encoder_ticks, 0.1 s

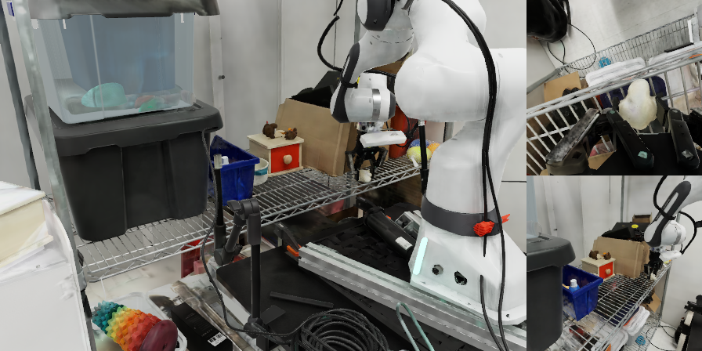R joints -25 54 -6 -94 8 152 -18, 589 -355 14, 6 -5 -100, 30 95 -3, 50. Camera -428 650 569, 80 -48 -37, -52 -85 -1
1760,2661,1979,983,2138,3778,1839,50

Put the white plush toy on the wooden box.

1762,2643,1977,972,2137,3771,1840,10
